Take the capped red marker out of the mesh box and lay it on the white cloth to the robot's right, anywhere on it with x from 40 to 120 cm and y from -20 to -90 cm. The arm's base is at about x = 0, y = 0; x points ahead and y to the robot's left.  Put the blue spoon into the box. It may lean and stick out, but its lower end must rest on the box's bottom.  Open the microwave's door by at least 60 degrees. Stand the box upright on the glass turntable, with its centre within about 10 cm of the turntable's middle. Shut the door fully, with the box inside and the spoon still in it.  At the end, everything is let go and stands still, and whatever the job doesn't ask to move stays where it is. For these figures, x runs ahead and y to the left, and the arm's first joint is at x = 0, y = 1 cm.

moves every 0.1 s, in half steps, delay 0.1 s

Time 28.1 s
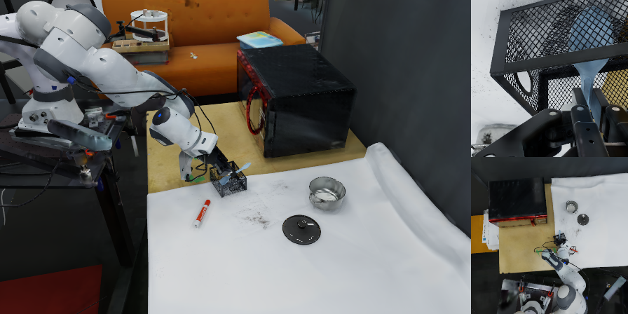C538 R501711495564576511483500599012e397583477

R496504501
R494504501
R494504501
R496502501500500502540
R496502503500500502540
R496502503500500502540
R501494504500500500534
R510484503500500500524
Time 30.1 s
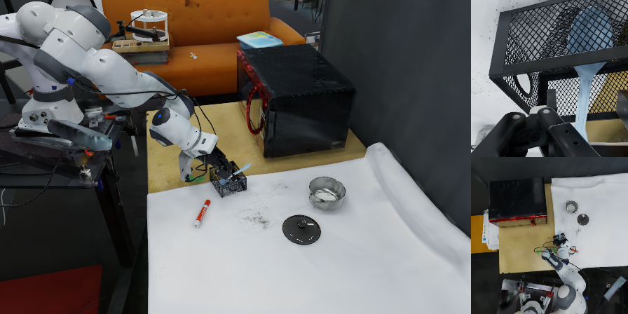C538 R501711495563576511482500598056e396580477

R460380495
R454358530499500508500
R449352568498500514500
R456380622497498522500
R466406659495498528500
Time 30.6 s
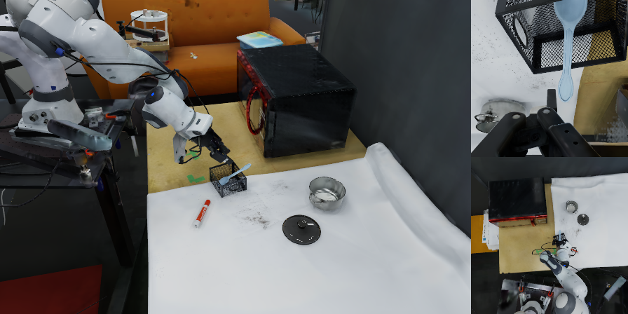C538 R497692499562577511483499599056e394564482

R478426677492498529500
R488436678490498529500
R495438671491500527500
R498440657491500525500
R503450607494500517500
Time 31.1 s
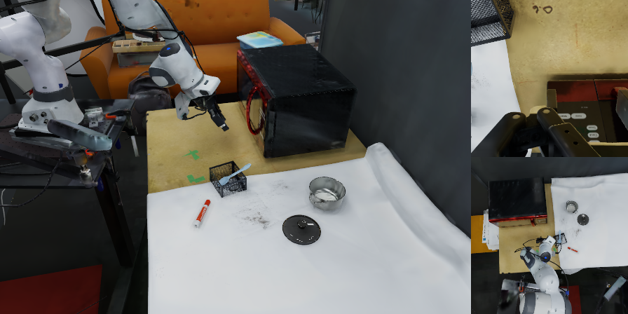C538 R493681533546588510480499598056e400541515

R530460599496500514500
R555474594496500514500
R585494577497502512500
R610506570497500506500
R613520548
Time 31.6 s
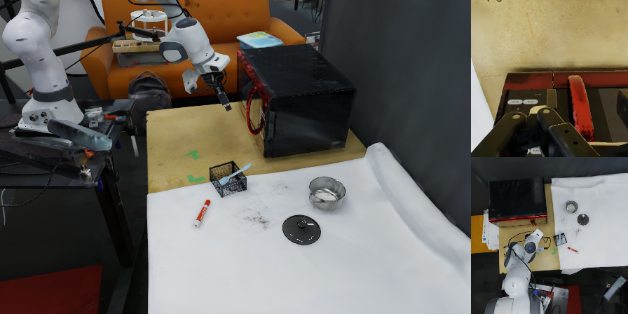C538 R499672555537592508481499598056e398535544

R608536524
R594546508
R582546504
R562538508
R545530510
